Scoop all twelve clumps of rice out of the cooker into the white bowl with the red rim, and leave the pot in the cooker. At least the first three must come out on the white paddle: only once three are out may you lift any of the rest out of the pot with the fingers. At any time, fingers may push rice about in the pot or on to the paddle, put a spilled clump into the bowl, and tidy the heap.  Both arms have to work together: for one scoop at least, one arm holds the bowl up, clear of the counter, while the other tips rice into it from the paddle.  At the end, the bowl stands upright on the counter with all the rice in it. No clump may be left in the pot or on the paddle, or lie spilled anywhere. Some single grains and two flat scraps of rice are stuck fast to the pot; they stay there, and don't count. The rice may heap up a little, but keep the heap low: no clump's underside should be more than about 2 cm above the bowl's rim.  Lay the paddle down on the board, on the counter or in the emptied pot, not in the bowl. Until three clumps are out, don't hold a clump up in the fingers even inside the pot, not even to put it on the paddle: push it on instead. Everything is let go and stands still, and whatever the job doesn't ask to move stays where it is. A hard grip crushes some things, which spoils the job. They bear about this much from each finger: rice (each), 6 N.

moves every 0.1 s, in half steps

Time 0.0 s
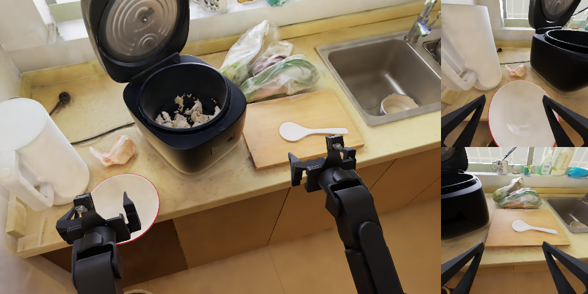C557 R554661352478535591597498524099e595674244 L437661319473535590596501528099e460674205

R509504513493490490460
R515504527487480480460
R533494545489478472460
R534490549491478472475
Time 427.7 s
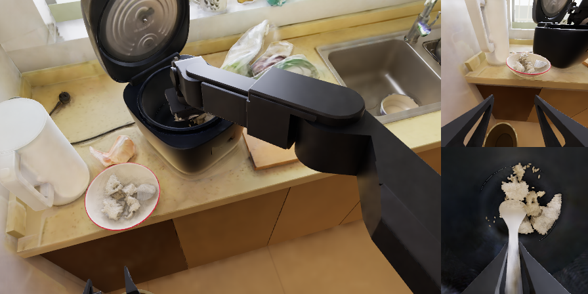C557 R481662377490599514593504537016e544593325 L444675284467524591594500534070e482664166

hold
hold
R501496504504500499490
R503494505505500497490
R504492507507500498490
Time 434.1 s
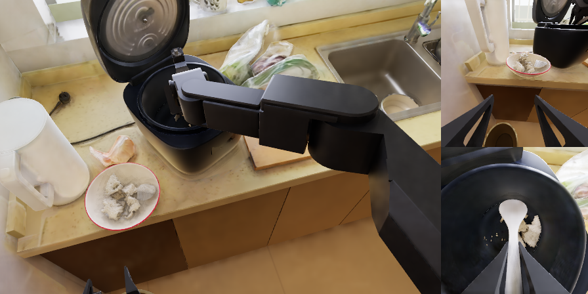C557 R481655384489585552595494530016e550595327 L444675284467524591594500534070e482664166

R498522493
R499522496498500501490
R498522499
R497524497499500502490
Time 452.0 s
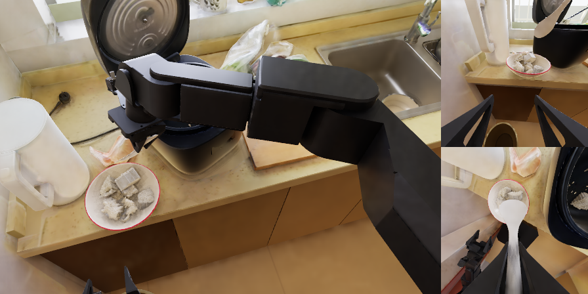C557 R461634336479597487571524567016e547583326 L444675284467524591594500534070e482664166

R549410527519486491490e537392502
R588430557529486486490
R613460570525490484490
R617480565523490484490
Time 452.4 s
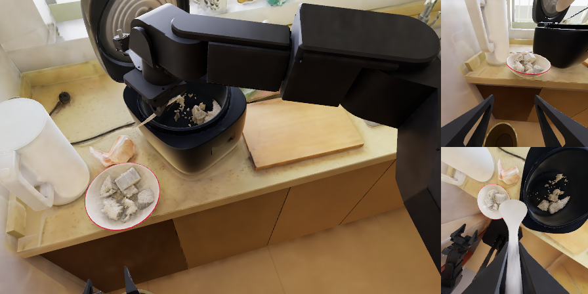C557 R475618347486599505565506576016e557566327 L444675284467524591594500534070e482664166

R572496533514492489490e552462500
R528508504502498494490e518478497
R503516488497498495490
R499522487
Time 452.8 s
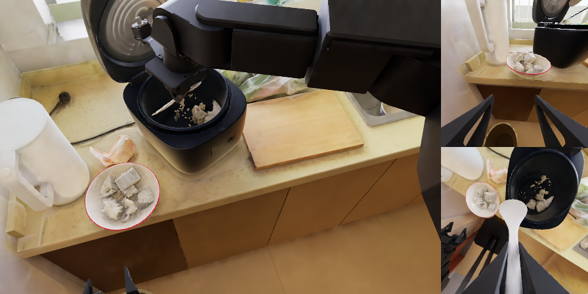C557 R482615351487599509564501577016e563561327 L444675284467524591594500534070e482664166

R499522487
R499522487
R498518491
R498514493
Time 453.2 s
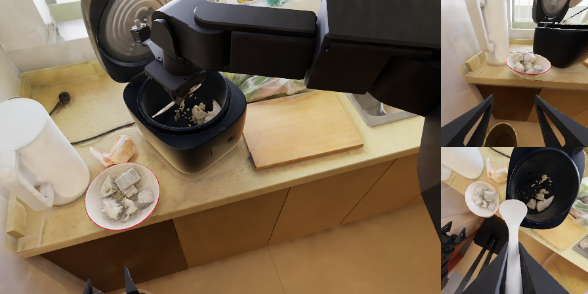C557 R482616350488599509563500577016e563561327 L444675284467524591594500534070e482664166

R499512496
R501510496
R501506498
hold
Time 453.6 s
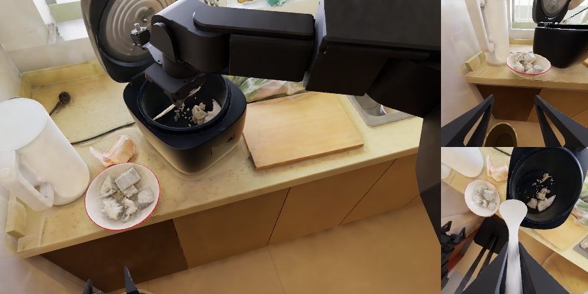C557 R482617350489599509563500577016e563562327 L444675284467524591594500534070e482664166

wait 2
R516506511510476501490
R532510520518452503490
R557514533520452504490
R568514545520456504490e577488501
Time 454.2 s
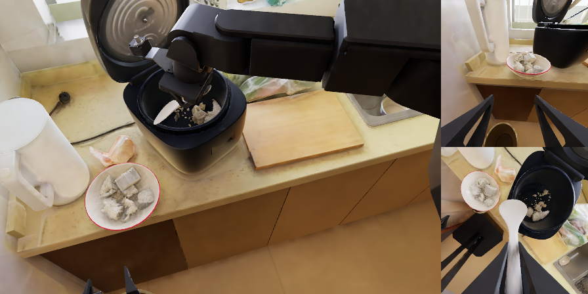C557 R484619351483597515538492592016e569563328 L444675284467524591594500534070e482664166

R553512538521454500490e557480496
R545500540526452497490
R537480546527454500490
R543480554527456500490
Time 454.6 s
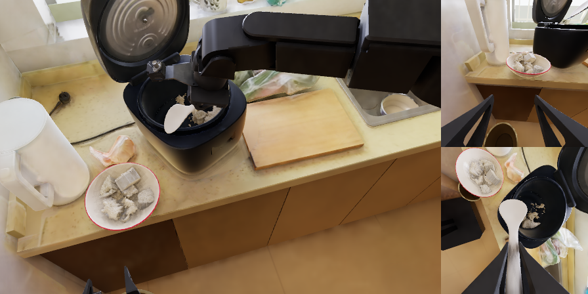C557 R491624355475594521492476597016e577561328 L444675284467524591594500534070e482664166

R540482557528458498490
R535478558526460495490
R528472556526460495490
R527470558528460496490e520492497
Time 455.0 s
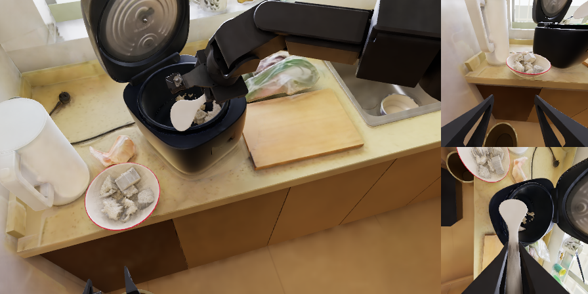C557 R495625362470591528456461581016e579560327 L444675284467524591594500534070e482664166

R524470555527460493490e513494498
R513468548522462496490
R512472545523460492490
R506470537523456492490
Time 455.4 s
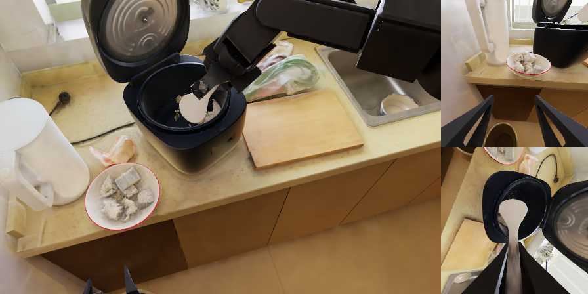C557 R499624370466589531429454553016e580559327 L444675284467524591594500534070e482664166

R494462529521456492490
R485458523522456490490
R485458523525454486490
R491468522523454484490
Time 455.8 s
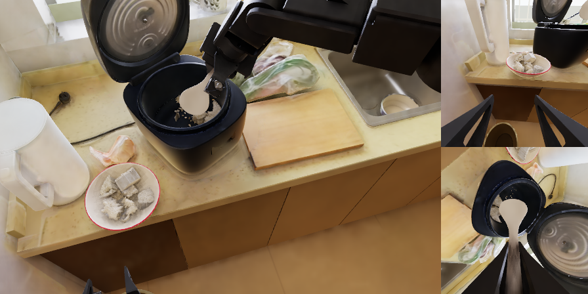C557 R497620375462587531412455519016e576555326 L444675284467524591594500534070e482664166

R493474517521454483490
R488474513520454483490e477464485
R488474511520452481490
R488474513520452483490
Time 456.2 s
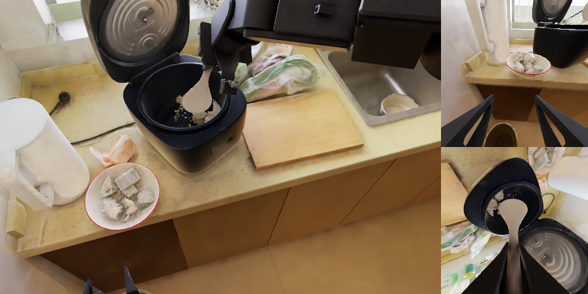C557 R494619376462588528408466480016e571550324 L444675284467524591594500534070e482664166

R491474516520454483490
R491474516518456482490
R493472519517456484490e492498498
R492470521517456484490e498506501
